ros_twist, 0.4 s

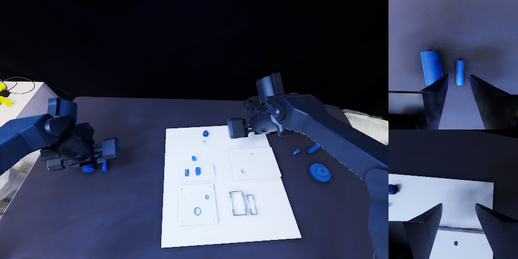R 504 -164 65, 40 6 -91, 15 -99 0, 52. L 394 343 47, 17 4 -98, 23 -97 0, 33. Camera 186 22 548, 55 2 -84, 1 -100 -1

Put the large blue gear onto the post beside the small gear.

right_twist: {linear: {x: -0.154, y: -0.350, z: -0.022}, angular: {x: 0.00, y: 0.01, z: -0.73}}
right_gripper: {position: 0.051}
left_twist: {linear: {x: 0.000, y: 0.000, z: 0.000}, angular: {x: 0.00, y: 0.00, z: 0.00}}
left_gripper: {position: 0.033}
